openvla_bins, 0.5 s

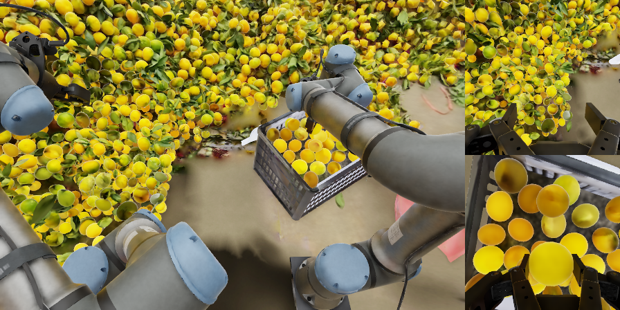R 304 -107 1024, -2 57 82, 63 -63 45, 56. L -425 -136 721, -1 12 99, 100 -2 1, 87. Camera 1125, 2 -57 -82

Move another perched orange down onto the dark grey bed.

194 92 106 128 107 97 85 128 128 128 128 128 128 255
